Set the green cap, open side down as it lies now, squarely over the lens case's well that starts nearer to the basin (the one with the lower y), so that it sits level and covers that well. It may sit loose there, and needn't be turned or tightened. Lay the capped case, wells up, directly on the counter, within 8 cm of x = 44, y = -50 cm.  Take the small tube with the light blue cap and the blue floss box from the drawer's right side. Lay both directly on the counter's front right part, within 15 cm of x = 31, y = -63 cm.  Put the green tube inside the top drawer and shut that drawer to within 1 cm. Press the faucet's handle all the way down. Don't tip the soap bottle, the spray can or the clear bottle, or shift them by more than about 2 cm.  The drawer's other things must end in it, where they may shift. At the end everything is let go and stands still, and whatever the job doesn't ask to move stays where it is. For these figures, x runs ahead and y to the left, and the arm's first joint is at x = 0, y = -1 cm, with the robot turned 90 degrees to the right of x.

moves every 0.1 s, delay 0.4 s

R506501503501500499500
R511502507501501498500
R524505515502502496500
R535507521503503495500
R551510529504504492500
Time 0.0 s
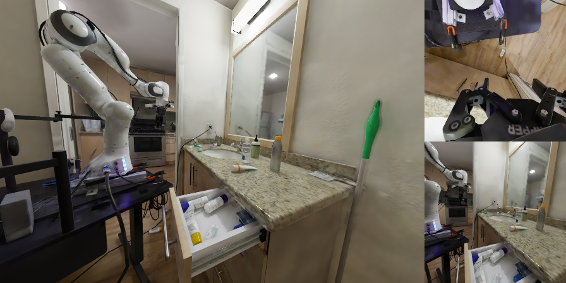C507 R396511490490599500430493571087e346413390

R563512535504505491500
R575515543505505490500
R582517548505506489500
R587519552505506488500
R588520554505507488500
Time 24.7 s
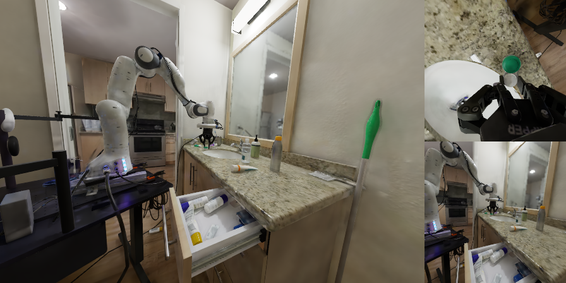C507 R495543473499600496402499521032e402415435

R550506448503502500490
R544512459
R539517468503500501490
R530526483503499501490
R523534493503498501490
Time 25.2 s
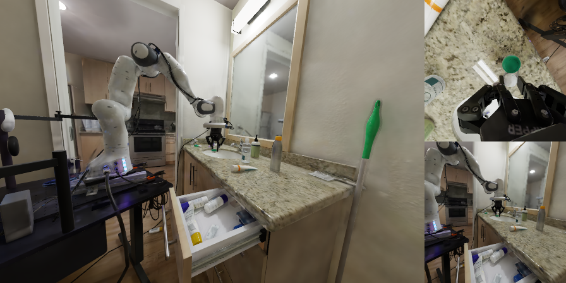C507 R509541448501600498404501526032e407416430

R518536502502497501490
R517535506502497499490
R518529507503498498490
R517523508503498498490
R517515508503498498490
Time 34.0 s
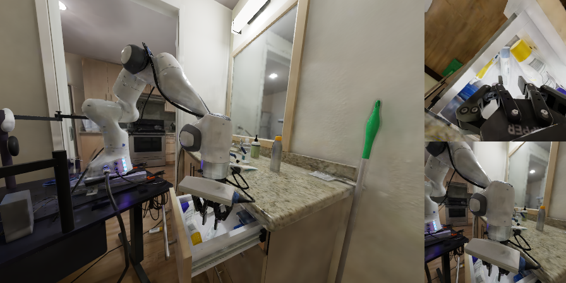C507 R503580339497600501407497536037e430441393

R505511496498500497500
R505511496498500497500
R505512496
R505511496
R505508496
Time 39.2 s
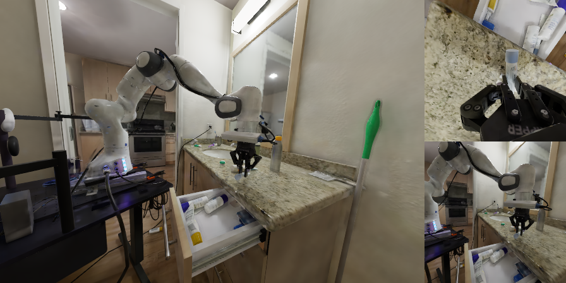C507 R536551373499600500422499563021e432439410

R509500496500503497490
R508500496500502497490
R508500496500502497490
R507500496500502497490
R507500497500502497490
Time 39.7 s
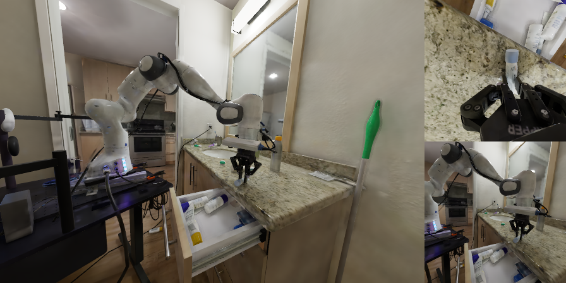C507 R536556373497600500423498563021e434442410

R505500498
R503500500
hold
hold
hold
hold
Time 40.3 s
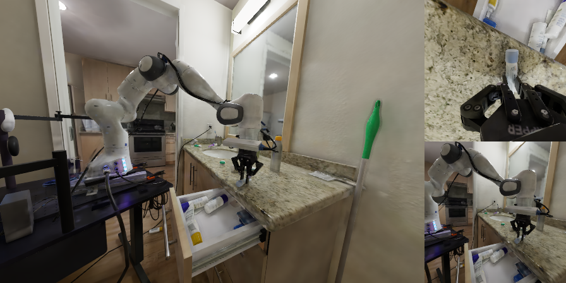C507 R538556372499600500424500565021e435443409

hold
hold
R499500500500500500518
R499500500500500500518
R499500500500500500518
R499500500500500500511
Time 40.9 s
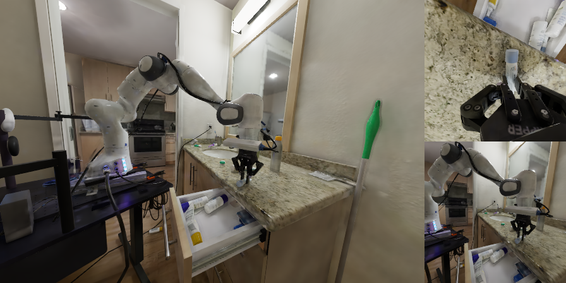C507 R538556372500600500424500565021e435443409

hold
hold
hold
hold
hold
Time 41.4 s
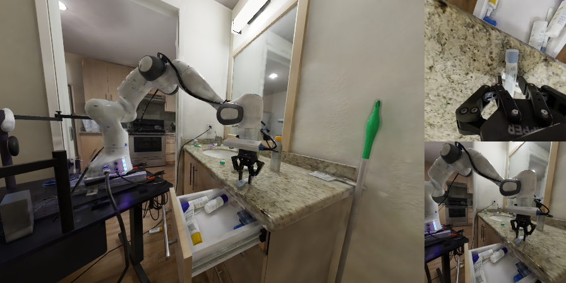C507 R538556372500600500424500565039e434442409

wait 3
R499490499
R499480499
R495470494501502499500
R490462490503504498500
R477468477506508495500
R463477467509512492500
R450486454512516488500
R443492447513518485500
R442496449513518484500
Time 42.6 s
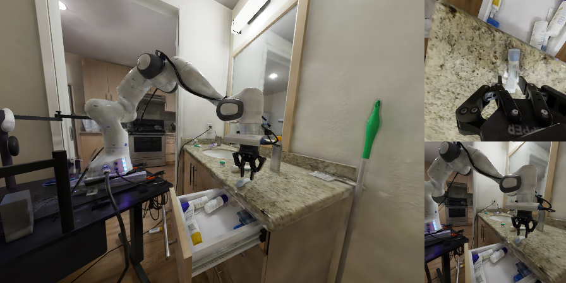C507 R539550370503600501426502567039e432440408

R445497456513516484500
R458505469511513485500
R470512478509511487500
R487526492506507490500
R501537502504504493500
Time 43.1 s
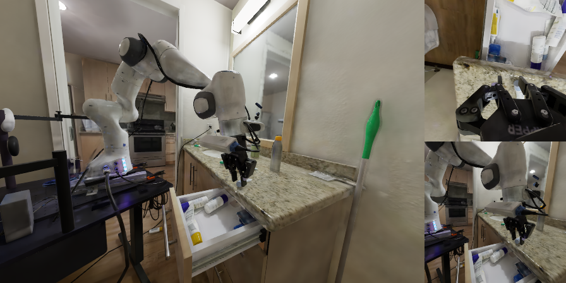C507 R525548348522597512445502584039e423431399

R513543509501500496500
R520546511
R522540509
R522532505499497498500
R518519500499497498500
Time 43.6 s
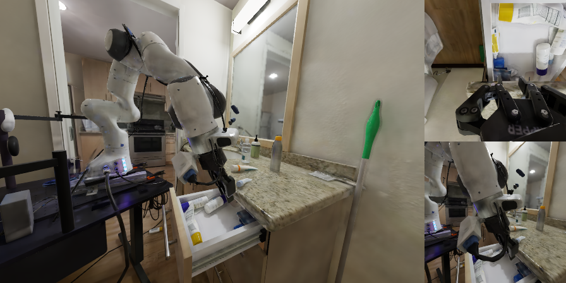C507 R515556340537591518459499591039e418430391

R515509497499497498500
R512502497500497498500
R510498497500498498500
R508498498500498498500
R507499499500497498500
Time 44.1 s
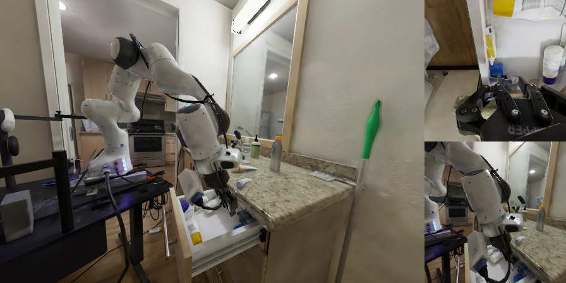C507 R519569343537591517460499592039e424437389

R506500500
R504501500
R502501501
hold
R500500502
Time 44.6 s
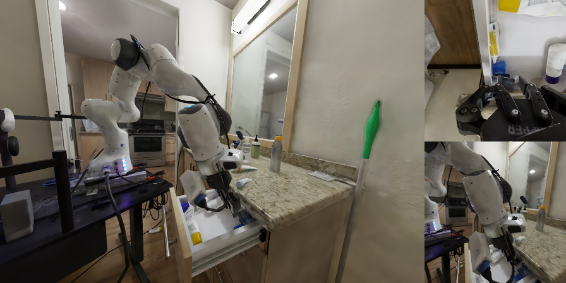C507 R521569342538591517459500591039e425438388

R499499502
R499499502
R499499502
hold
hold
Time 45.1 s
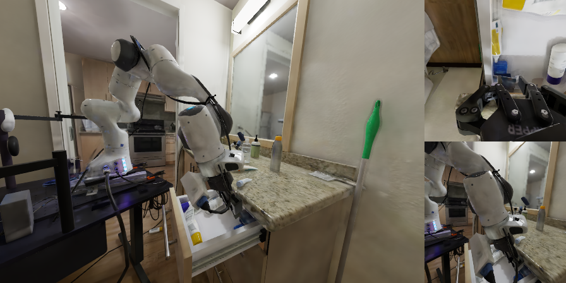C507 R522569342539591518458500591039e425439388

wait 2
R505507500500501500461
R510515499500501500461
R514523498500500501464
R517527497499500501474
R514524496499501501483
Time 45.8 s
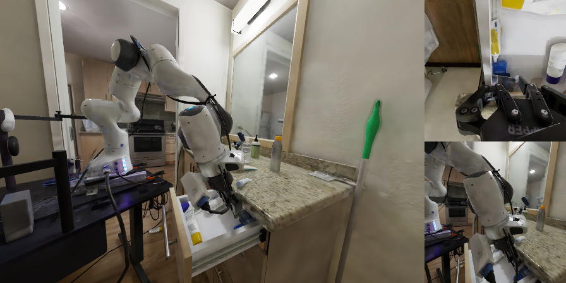C507 R522569343538590518457500590037e425439388

R513522496499501500492
R512518496
R511515497
R510513497
R509513497
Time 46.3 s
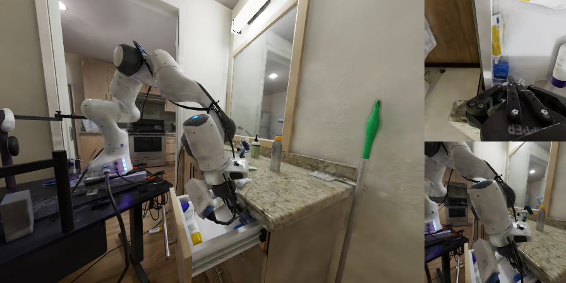C507 R525575343538590519457499590000e428444386

R507511496
R506511496
R506510496
R506510496
R506511496
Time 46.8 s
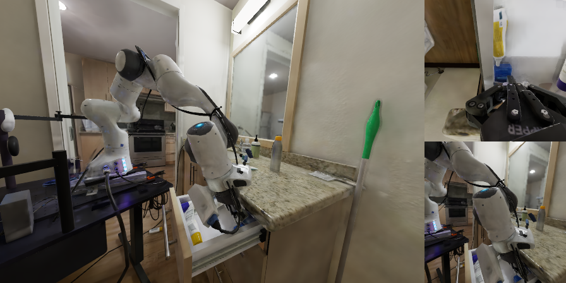C507 R527580344538590520456498590000e430448385

R505509496
R504507496498502500500
R504505495497502500500
R504504495497502500500
R503504495497502500500
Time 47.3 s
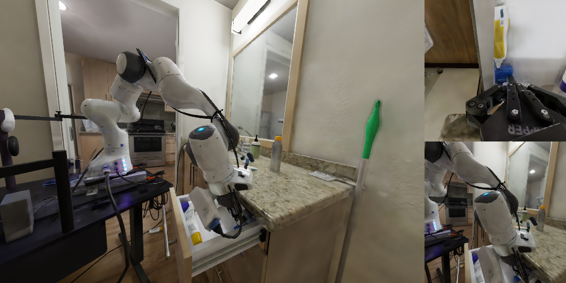C507 R528582344538590521456498590000e431450385

R503504496497502500500
R502504497
R502503498
R501503499
R500503499
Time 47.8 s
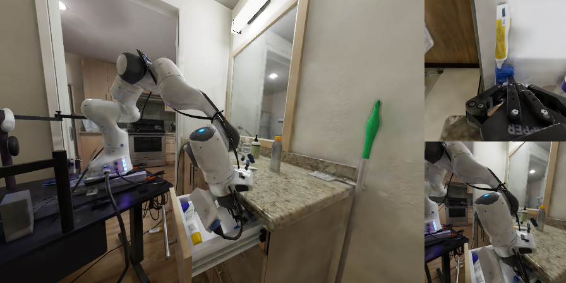C507 R529582343538590520457498590000e432451385

R499503500
R499503500
R499503500
R498503500
R498503500
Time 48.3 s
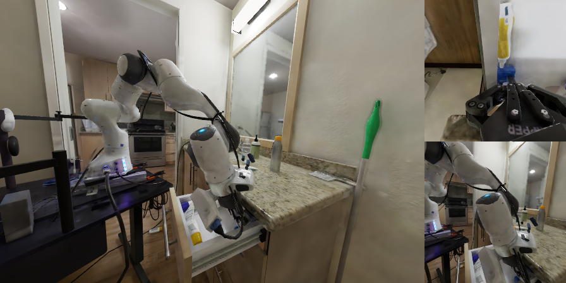C507 R530583343539590518458500591000e432451385

R498503500
R494503503
R489503507
R485503511
R480503514
R476503518
R472503520
R472504520502497502500
R472504520502497502500
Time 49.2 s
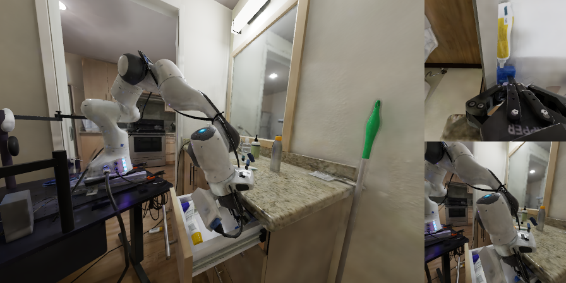C507 R530583343539590517459501591000e432451386

R473504519502497502500
R473504519502497501500
R474504518502497501500
R474504518502496501500
R473504518502496502500
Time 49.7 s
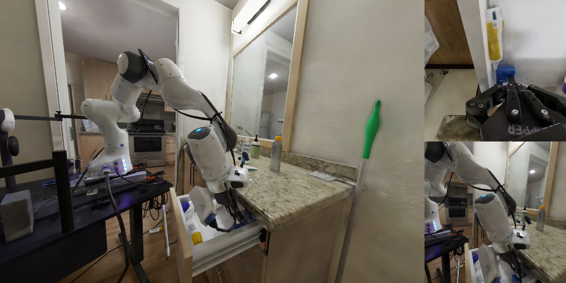C507 R527583345540590515460502592000e431449386

R474504517502497502500
R476504515502497502500
R478504514502497501500
R480504512502497501500
R481504512502497501500
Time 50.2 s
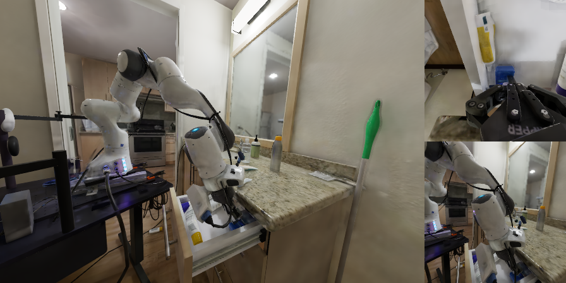C507 R525583347540590515460502592000e430447387

R481504511502497501500
R481504511502497501500
R482504511502497501500
R482504511502497501500
R481503511502497501500
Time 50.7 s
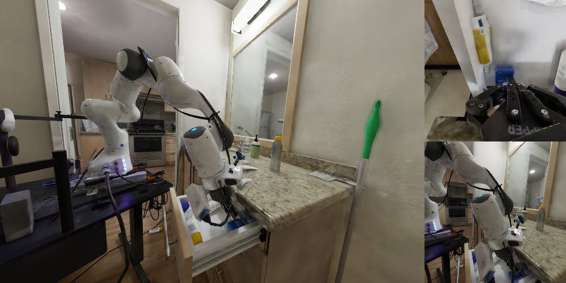C507 R524583348540591515461502592000e430446387

R481502511502497501500
R481502511502497501500
R481501511502497501500
R481501511502497501500
R481500511502497501500
R481500511502497501500
R482499511502497501500
R482496510502497501500
R483493509502497501500
R484488504502497501500
R486483498502497501500
R487483498502497501500
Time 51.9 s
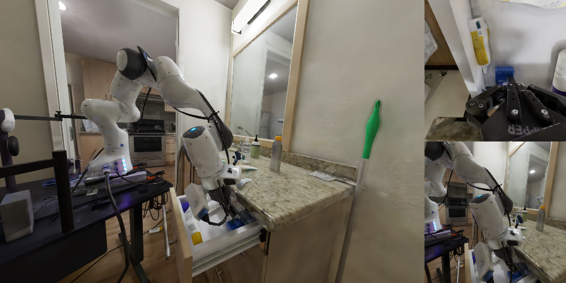C507 R523583349539591515461501592000e430446387

R488483500502496500500
R489483504503496500500
R490484506503496500500
R490484506503496500500
R490484506503496500500
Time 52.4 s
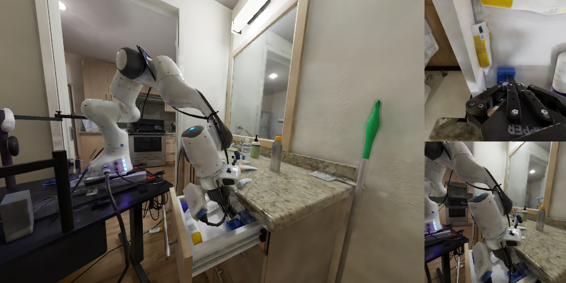C507 R522582347539591515461502592000e429445387

R491485504502497500500
R493488503
R496493503
R498498502
R500502501
